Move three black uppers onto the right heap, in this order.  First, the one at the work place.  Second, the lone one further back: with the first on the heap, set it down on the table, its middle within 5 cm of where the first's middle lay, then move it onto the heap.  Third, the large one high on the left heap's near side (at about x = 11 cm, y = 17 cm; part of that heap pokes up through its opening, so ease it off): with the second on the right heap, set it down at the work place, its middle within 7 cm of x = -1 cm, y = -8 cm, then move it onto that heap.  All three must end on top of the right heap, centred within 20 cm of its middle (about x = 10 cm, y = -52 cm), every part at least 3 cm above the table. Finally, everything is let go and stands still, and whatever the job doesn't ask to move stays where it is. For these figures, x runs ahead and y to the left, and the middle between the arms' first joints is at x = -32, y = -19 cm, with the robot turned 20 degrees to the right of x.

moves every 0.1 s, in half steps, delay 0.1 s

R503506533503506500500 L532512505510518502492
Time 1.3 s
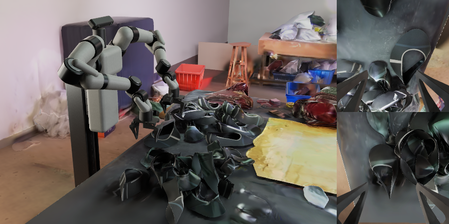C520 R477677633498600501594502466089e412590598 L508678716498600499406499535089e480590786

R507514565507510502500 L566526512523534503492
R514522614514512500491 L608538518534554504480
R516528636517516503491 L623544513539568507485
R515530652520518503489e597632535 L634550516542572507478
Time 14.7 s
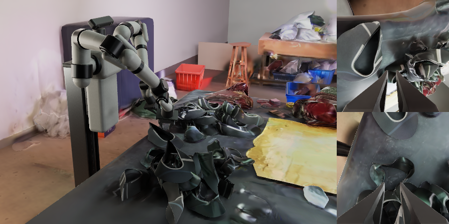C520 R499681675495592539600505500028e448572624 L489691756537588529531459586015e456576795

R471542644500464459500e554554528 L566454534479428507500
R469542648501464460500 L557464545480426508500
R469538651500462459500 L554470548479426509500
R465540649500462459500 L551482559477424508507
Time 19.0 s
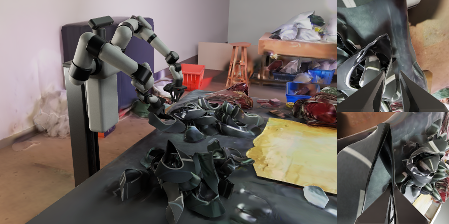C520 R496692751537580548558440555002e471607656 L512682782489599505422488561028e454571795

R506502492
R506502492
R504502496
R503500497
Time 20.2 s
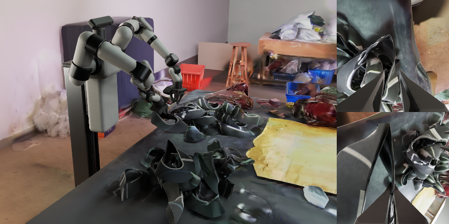C520 R503686740539582542565443551002e470601649 L512689781494600503422493562028e457573795

R571448386496524507499 L491562503
R572454382494524506499 L496552501
R569462381494522506499 L494544503
R569468381494522506499 L494538506
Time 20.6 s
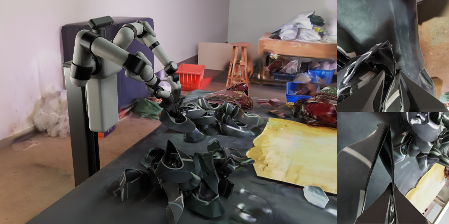C520 R515678720541585533574448542002e466592637 L511698781494600503422493562028e462578795

R570480376494522506499e466480447 L496524504
R572490373496522507499e469492453 L494510503
R573498370496522507499 L497502503500500497472
R570506373496522507499 L498502504500500497472
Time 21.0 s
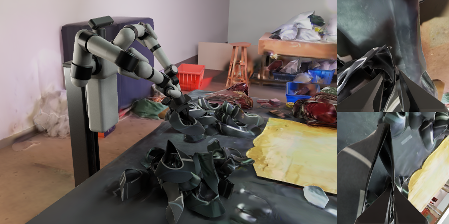C520 R529674696541588524582453532002e460586628 L511702782494600503422493562021e464580794

R567504379494520506499 L498502504499500499485
R567504379494520506499 L500500503500500500492
R567504379497520506499 L497500503500500500492
R568504380497520506499 L497500503500500500492
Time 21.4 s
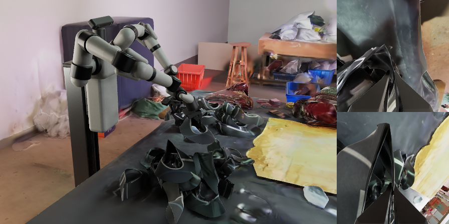C520 R545674668540591514589458519002e458587625 L511702782494600503422494563008e464580794

R567508379496518507499
R565508383496518507499e515534505
R559518397497516506499e522544512
R555532407497514506499
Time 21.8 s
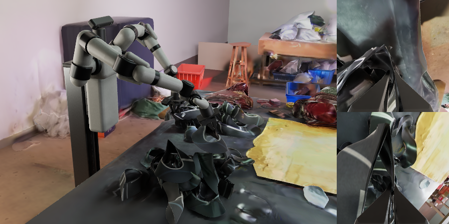C520 R558674644538592505592462508002e459591625 L511702782494600503422494563008e464580794

R528562443498508507499
R509580480
R500576514
R502558523
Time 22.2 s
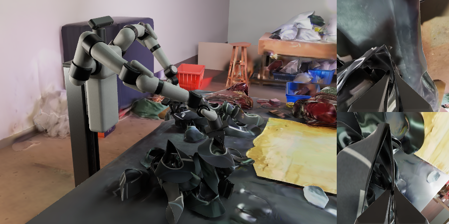C520 R562688631533594502594467503002e464600629 L510702782494600503422494563008e464580794

R507526513502498496520
R507506510502498496520
R505498509500498497516
R505498509
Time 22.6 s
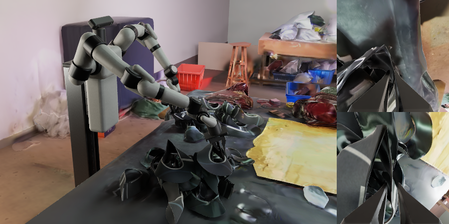C520 R562691632534594502594466503020e465604631 L510702782494600503422494563008e464580794

R504500507
R504500507
R503500506
R490468504 L503500497503496500492
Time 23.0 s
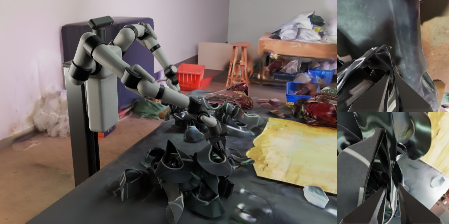C520 R563691632535594502594465503020e465603631 L510702782494600503422494563008e464580794

R479438501 L503500494506494503492
R458400499499496501500 L502500490507492504492
R437384489496494507500 L503500486506492503492
R406414515490482521506 L506502483503490503492
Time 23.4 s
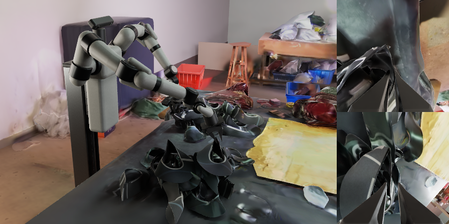C520 R557678637534594505594465507020e460594625 L510702782493600506420490559008e464580794

R390446541485470531506 L508502479501488501492
R380472565485462539507e468446489 L509502478500488500492
R379478573486460541505e475458497 L510500476500488500492
R381478569486460538507 L510500476500488500492
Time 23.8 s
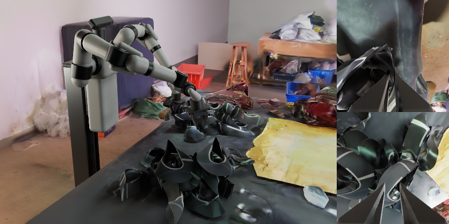C520 R535668648513599501594488531028e452579621 L511702779491599507416489553008e465581794

R381476564485460536505 L510500476500488500492
R401482556489466532505 L509500478500488500492
R421484545489474527500 L509500478500488500492
R456494520493488515500 L507500485500492500492
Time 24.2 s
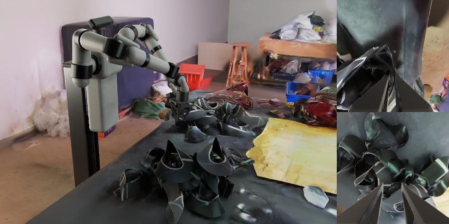C520 R513664661489599492583514555035e449572623 L512702776491599507411489545008e466581794

R480498508498494507500 L506500489
R493502498 L504500490
R494502497 L506498492
R496500496 L506498492
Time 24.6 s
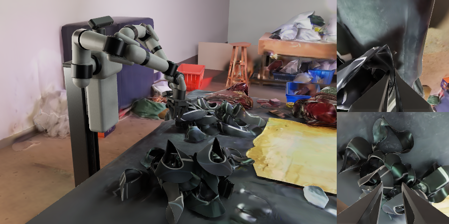C520 R511663663487599491580516558035e449571624 L512702776491599507411489544008e466581794

R496500496 L504500493
R494500497 L504500496
R497500497 L503500497
L502500496
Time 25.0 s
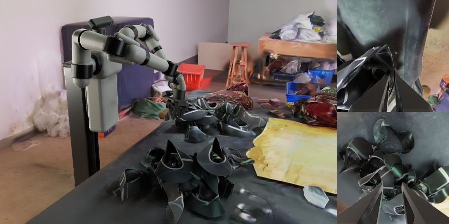C520 R511663663486599491580516558035e449571624 L512702775490599507411488543008e466581793

L503500497
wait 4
L499490496497500497492
L499480493496500496492
L492472494494502494492
L489470500496504496492
L488480511
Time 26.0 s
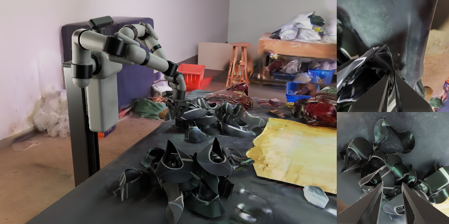C520 R510664663486599491580517557035e449571623 L512699772493600504411492545008e465580794

L491492514
L491498511
L491498508
L491498511
L491498511
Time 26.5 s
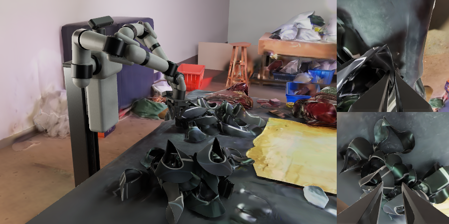C520 R510664663486599491580517557035e449571623 L512697773494600503411493545008e463578794

L496498507
hold
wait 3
L492482500500504500492
L483466497
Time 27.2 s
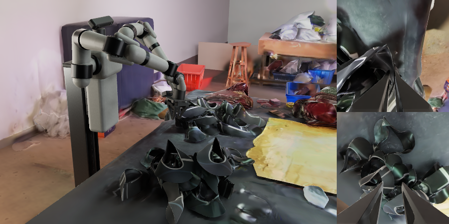C520 R510664663486599491580517557035e449571623 L511696773494600503412493546008e460576794

L479448495500504500492
L479442495500506500492
L475428485
L474418478
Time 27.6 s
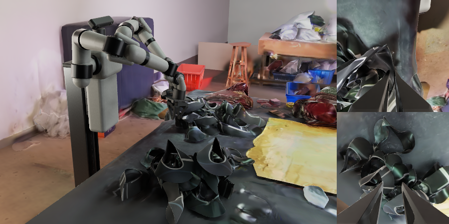C520 R510664663486599491580517557035e449571623 L507687771494600503413493549008e453571795

L463430464501518499492
L453448456500532497492
L436486459499546501492
L436510467499554499492
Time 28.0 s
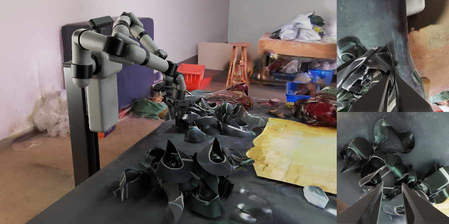C520 R510664663486599491580517557035e449571623 L498675763496600503423494564008e442566795

L438528473499556499492
L441530465497558497492
L454534464497558497492
L457542461497558500492
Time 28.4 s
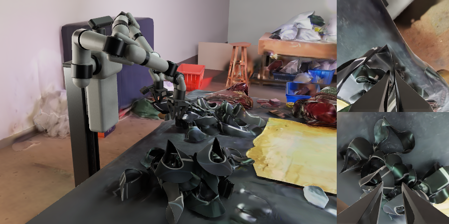C520 R510664663486599491580517557035e449571623 L487679758500600504455497589008e439566795

L473548457497560500492
L477554453496562501492
L484558454497562500492
L486562456499560501492
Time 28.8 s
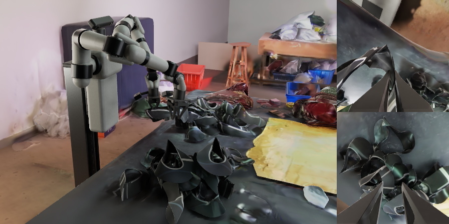C520 R510664663486599491580517557035e449571623 L482688750504600502495498600008e449571795

L490580460497548503492
L494598470496538501492
L498598486499520501492
L496588490499506501492e567562472
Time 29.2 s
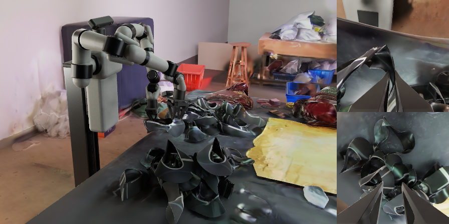C520 R510664663486599491580517557035e449571623 L481706745504600500528499596008e465583792

L497568491e550548474
L500550492
L509524486499500499518
L503512492497500500518
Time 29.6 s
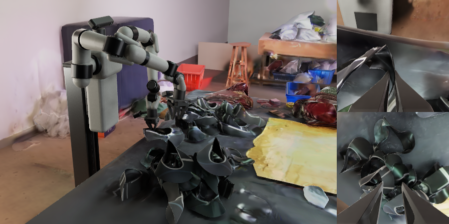C520 R510664663486599491580517557035e449571623 L480717745503600500528499596009e473590789

L503504494499500499515
L503504497
L503504497
L503504497
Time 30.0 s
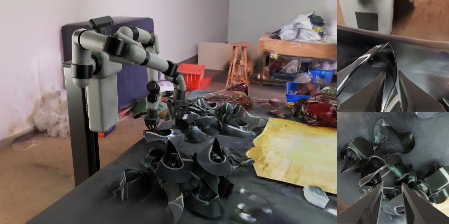C520 R510664663486599491580517557035e449571623 L480717744503600499528500596024e473591789

L501502499
R492514527504496496500 L501470499
R484528556510490493500 L500438500
R475544593519480491500 L504396507
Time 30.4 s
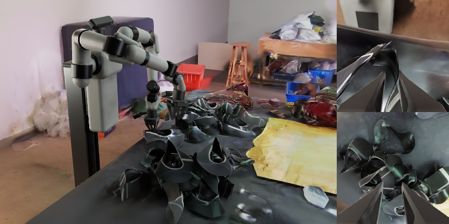C520 R509666666488599493579514559035e450572624 L480712742504600498529501596024e469586790

R472554615523476489500 L505376523
R464562628526474486500 L527380554501496499514
R463560629526474486500 L545396582501496499514
R463560629526474486500 L555410602501496499522
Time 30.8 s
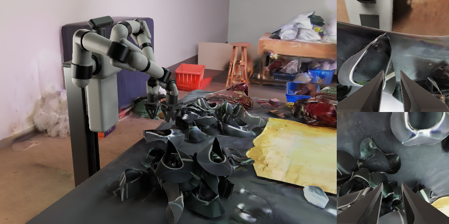C520 R503675685495600505570500571035e454578625 L482692749502600499529500596033e456574794

R466558629526474486500e539572521 L560416603500498497515
R463558632527474488500e539580526 L555420605500498497521
R461558633527474488500 L553422605501498499515
R461556631527476488500 L543434586500498500516
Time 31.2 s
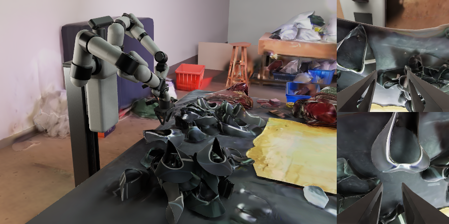C520 R495689712501597523554480582035e462593631 L494674771503600499529500596062e442567795

R467552628526476486500 L532448566500498500509
R472542610523480489500 L512472533500498500505
R475532593520484492500 L503488511
R487514553513492493500 L496498501
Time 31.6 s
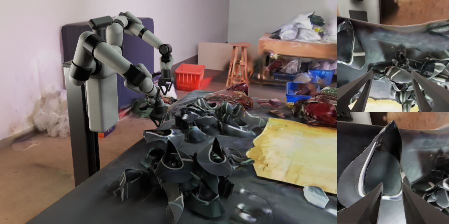C520 R490698730503593536542466584035e466604638 L499668780504600500528499596070e439566796

R495502524506496497500 L496498501
R501496510 L496498501
R503494509 L494498500
R503494509 L497498500
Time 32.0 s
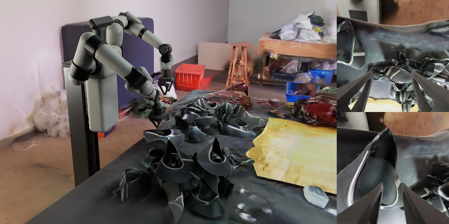C520 R488700734503592538540464584035e467608640 L499668780504600500527499596070e439566796

R503494509
R501496507
R503496506
R503498503
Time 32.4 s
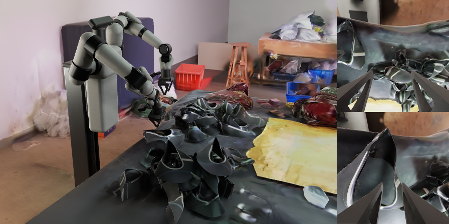C520 R488700734503592539539463584035e467608641 L499668780503600500527499596070e439566796

R503498503
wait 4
R501526516497502500500
R501554530492504500500
R493574539491502503500
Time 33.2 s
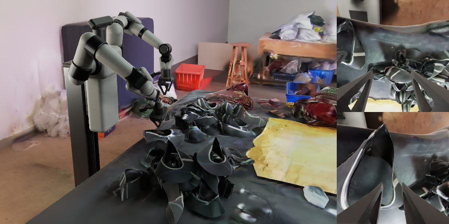C520 R491702736506592538540463584035e468610643 L499668780503600500527499596070e439566796

R488580539496500504500
R492568527497500503491
R488554520497498503490
R491528514499498501469
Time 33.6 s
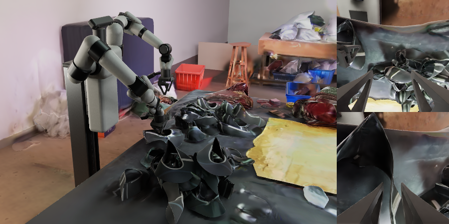C520 R491716742505593535541466584028e468620652 L499668780503600500527499596070e439566796

R491510505500500503475
R492504500500500503489
R493504498
R493504498
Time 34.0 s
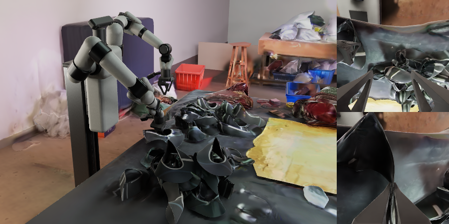C520 R491718743505593535541466585005e468622654 L499668780503600500527499596070e439566796

R494504497
R496478496
R496452496
R506414489
R522398474
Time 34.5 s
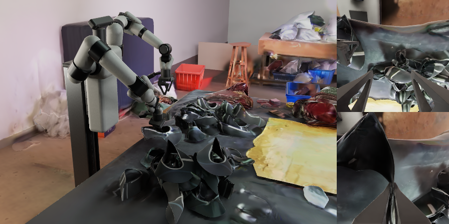C520 R488711745503593537540465585005e468618652 L499668780503600500527499596070e439566796

R525406462
R525424460
R515460469
R507486485
